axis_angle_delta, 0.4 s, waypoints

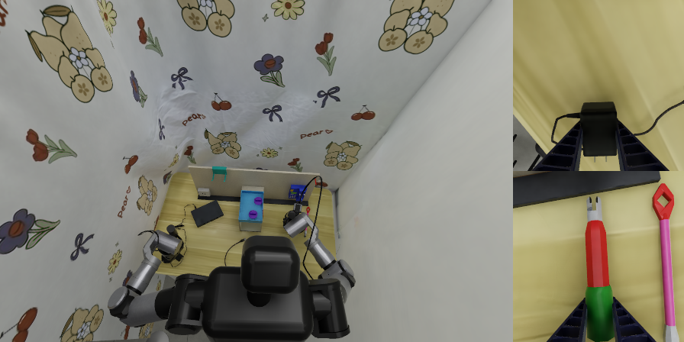R 437 -209 17, 43 -8 -90, -19 -98 0, 26. L 244 413 28, 7 12 -99, 83 -55 -1, 34. Camera -82 22 1413, 52 -1 -85, 2 -100 2

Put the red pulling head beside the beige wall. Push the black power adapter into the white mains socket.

right position: 0.0 0.0 0.0; gripper: 0.0
left position: 1.6 -2.1 0.0; rotation: 0.00 0.00 1.00 17.8; gripper: 0.0
